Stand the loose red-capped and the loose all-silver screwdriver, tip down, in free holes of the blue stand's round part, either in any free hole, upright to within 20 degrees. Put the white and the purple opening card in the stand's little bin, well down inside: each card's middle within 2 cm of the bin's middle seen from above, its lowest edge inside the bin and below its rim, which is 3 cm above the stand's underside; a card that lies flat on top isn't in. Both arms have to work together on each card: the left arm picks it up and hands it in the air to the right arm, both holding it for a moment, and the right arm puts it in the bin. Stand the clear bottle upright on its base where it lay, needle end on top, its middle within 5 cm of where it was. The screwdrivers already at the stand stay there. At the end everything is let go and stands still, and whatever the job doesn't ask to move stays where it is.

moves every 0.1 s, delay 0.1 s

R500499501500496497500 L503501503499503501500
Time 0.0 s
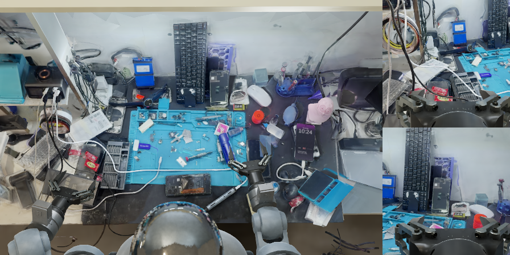C568 R549784351486528595599499515103e568760189 L414782322521556580597501474104e428751177

R499497501500492494500 L507502505498505503500
R501495502499488491500e545492511 L510504508498507504500e463491505
R500495503499486489500e552489514 L512504510497509504500e456489508
R500492504500485488490 L513507508496511505495
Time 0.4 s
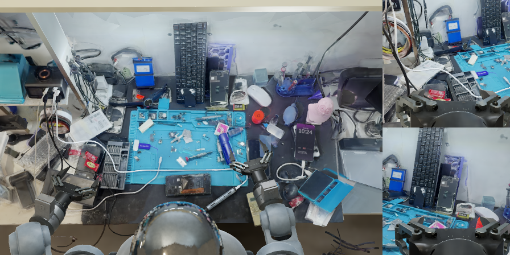C568 R549783351476531592595490529103e579758192 L417783325525559577594504466104e419749179

R499493503500484489490 L514505511496511505495
R501494503500485489493 L514506511496511505489
R501495503499485488500 L514505512497511505491e456491525
R500495503499485488492 L514506511496510505487e455487527
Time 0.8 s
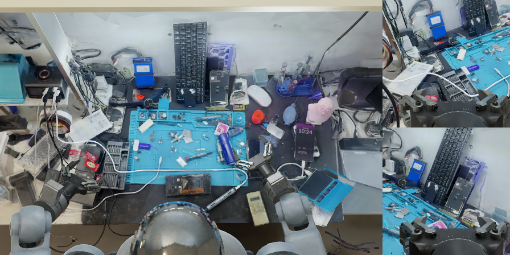C568 R548781352461537584583475550094e597753200 L423785329533565569587509451095e402748187

R502494504500485488492 L513506511496511505491
R501494503500485489495 L514505512496511505495
R502494504499485488500 L513506512496511505500
R501494504499485488492 L513506511496511505493
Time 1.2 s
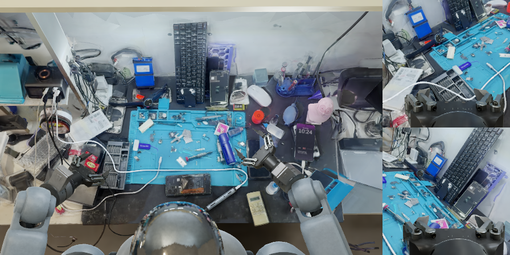C568 R547779352449545573564463567087e611746210 L429787334538571559577511437085e384741200

R502493504500485489492 L512506511496510505493e454460545
R501495503500485489495 L512507511496511506487e460462548
R501496503499485488500 L512507511496511506491
R501495504499484488493 L511506512496511506494
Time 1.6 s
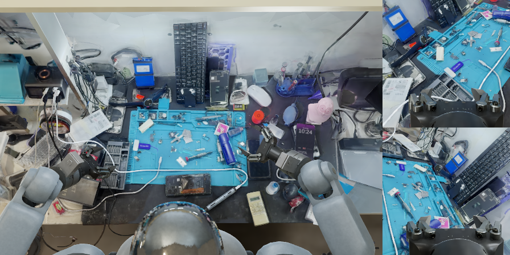C568 R547776353442555560540455580080e622737223 L435789338541577548564513425074e367728219

R502494504500485489492 L511505513496511506500e478462554
R502495504500485489487 L511505513497510506500e484468552
R501495504499485488491 L509505514497510506500
R503494506500485488495 L512505513496511505493
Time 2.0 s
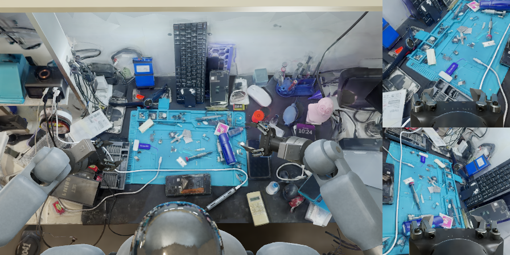C568 R546775353440566545513452587069e629728236 L440792342542583536550512414071e360717239

R502493505500485489500 L511503516497510505493e501491545
R501494506500485489492 L509504515497510506495
R500493507500485489492 L509505515497511506500
R499494507500485489495 L510507515497511506492
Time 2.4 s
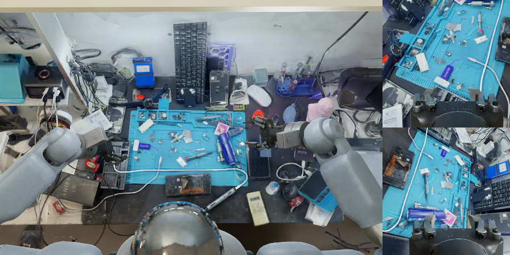C568 R547773354443576531484453587062e629727250 L446795347540588524534510406065e361716257

R499494508500485489500 L509508513497510506492
R499495508500485490492 L509509512497510505488
R499495509500485490492e495490536 L509511512497510505491
R499496508500486489495e496484536 L508512511496510505488
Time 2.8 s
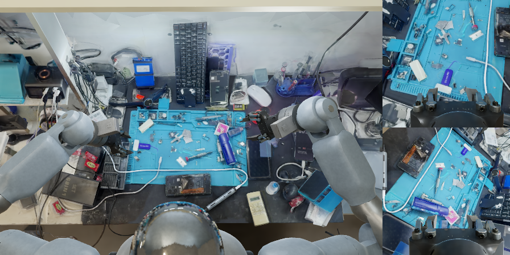C568 R547772356451585518457458580055e625730265 L450798351536592514517508402053e365718271

R501495507500486489500 L508512510496509505491
R499497505500491494500 L504508508498505503495
R499498505500493495492e500482517 L503507506499505503500
R501499503499491493492e503471519 L503508505498506503500
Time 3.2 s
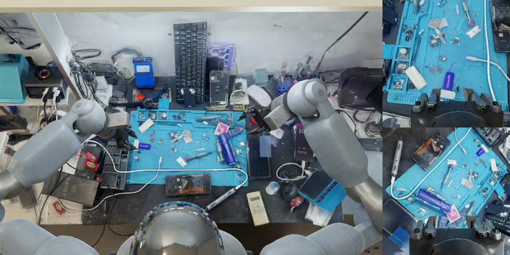C568 R546771358459591510439465571051e623726276 L453802354532595506505504400044e371721282

R502496505500492493495 L506507505498505502500
R502497504500495495500 L501505505499503502500
R499499502500495497492e500484510 L501504503499503502492e505494511
R499499502499495497492e500483509 L502504503499503502492e505493511
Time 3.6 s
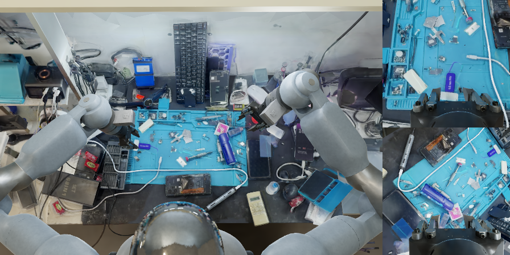C568 R547770359466594506429471564044e623718283 L455805355529596501498502400042e374721287

R501499503500496496495 L502504504499503502495
R501498503500495496500 L502504503499503502500
R500499501500495496500e499484509 L502505503499503502500
R500499502500497498500 L501503502
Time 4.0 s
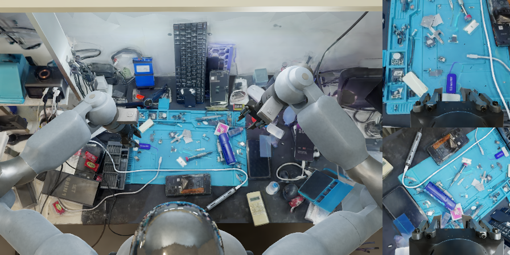C568 R547770359471596503423475559038e622712286 L456807356526597499493500400037e376720291

hold
Re501495501 Le500494502
Re501495501 Le500494502
hold
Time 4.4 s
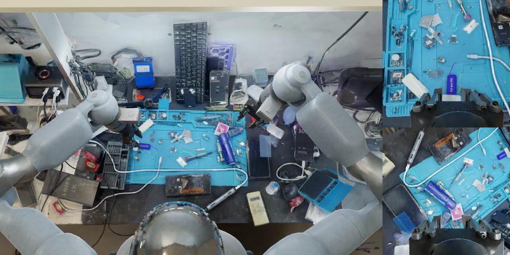C568 R547770360472596502422476557038e622709287 L456807356526597498492500400037e377719292

hold
hold
hold
L500502500
L500504501500501500500
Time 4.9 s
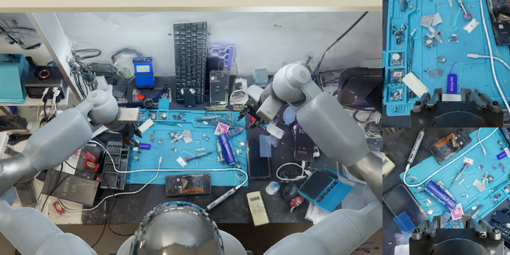C568 R547770360472596502422476558038e622709287 L456807357525597498492500400037e377719292

L499506500
L500505500
L500505499499501500500
L500506500
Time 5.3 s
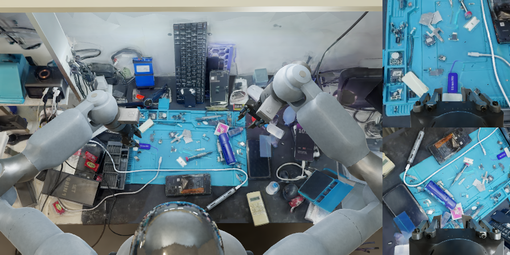C568 R547769360472596502422476558038e622709287 L456809357526597498491500400037e377719293

L499507499500501500500e501496503
L500505499e500494503
L499503500
L500504501500501500500
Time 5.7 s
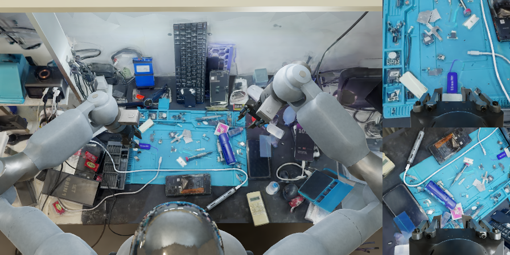C568 R547769360472596502422476558038e622709287 L456811357526597497490500400037e377718293

L499506500
L500505499
L500505499
L501506499
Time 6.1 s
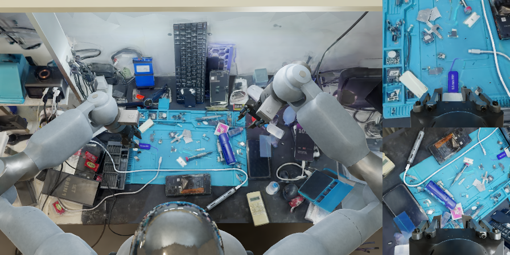C568 R547769360472596502422476558038e622709287 L455812357526597497490500401037e377718293

L500507499
L500506499
L500505499
L501504499
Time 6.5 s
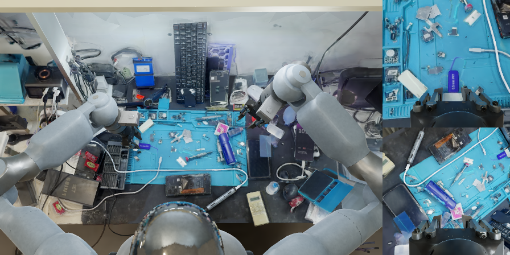C568 R547769360472596502422476558038e622709287 L455814357526597497490500401037e378719293

L501505499
L501505499
L501505498
L501505499
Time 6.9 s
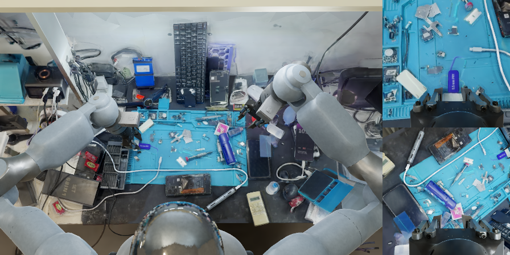C568 R547769360472596502422476558038e622709287 L455816357526597497490500401037e378720293

L501505499
L500505499
L500500500
hold
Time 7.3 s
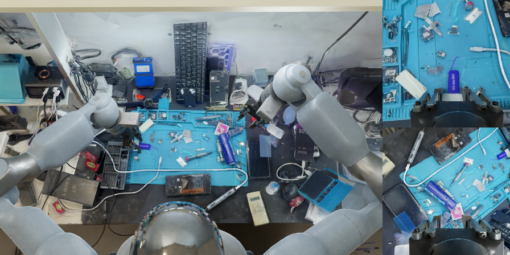C568 R547769360472596502422476558038e622709287 L455817357526597497489500401036e378720294

hold
hold
L500500500500500500476
L500500500500500500476
L500500500500500500484
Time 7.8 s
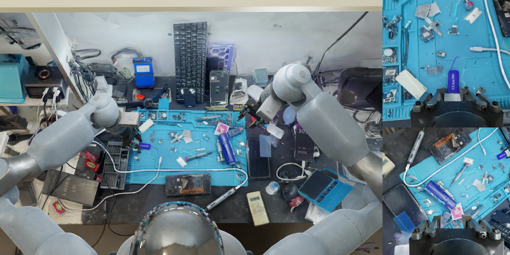C568 R547769360472596502422476558038e622709287 L455817357526597497489500401026e378720294

L500500500500500500491
L500500500500500500491
L500500500500500500491
L500493500
L501486500
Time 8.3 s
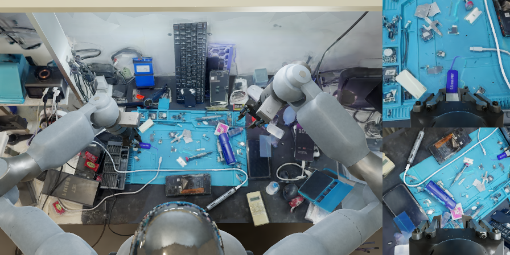C568 R547769360472596502422476558038e622709287 L455816357526597497490499401022e378720293

L510478501502498498490
L519475501504496496490
L528479500505493494490
L535485499506492492490
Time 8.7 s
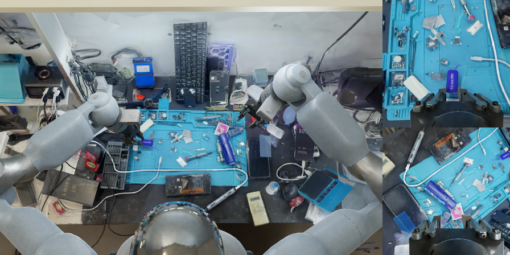C568 R547769360472596502422476558038e622709287 L460808358529596502495503400022e377719292

L531491496505494493490
L530491496505493493490
L534489499506491493490
L530491496505493494490e499465514
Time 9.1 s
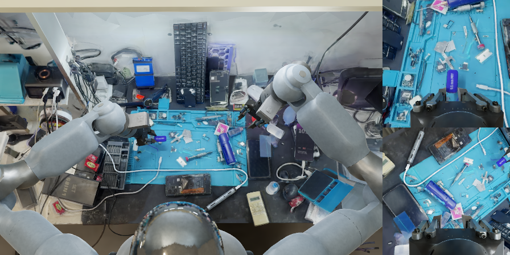C568 R547769360472596502422476558038e622709287 L473804359538591514510511401022e376720290

L526489500506494495490
L532489499506492493490
L531491496505494494490e506490511
L531490496505494494490e507497510
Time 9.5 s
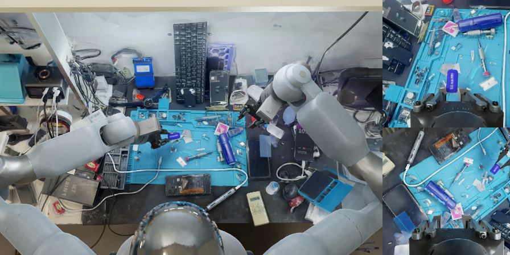C568 R547769360472596502422476558038e622709287 L486800359544586526523518404022e377712295

L534488499506492493490
L533490495505493494490
L533491494504493493490
L535489497505492492490e514513510
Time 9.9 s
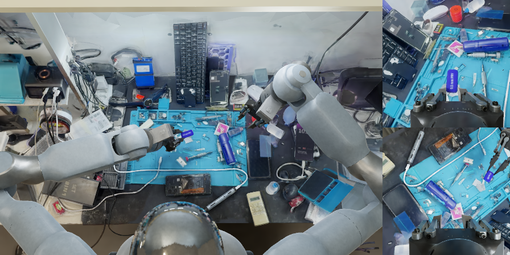C568 R547769360472596502422476558038e622709287 L498796360547579539536523410022e380715298

L532491496505493493490e515509512
L532490496505494494490
L534490497505492493490
L533490496504493493490
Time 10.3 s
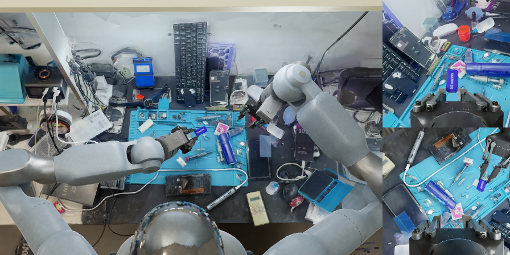C568 R547769360472596502422476558038e622709287 L511792361548571551549526417022e387721303

L532491496504493493490e524512514
L534488499506491492490e529511517
L530491497505493493490
L529493497504493494490
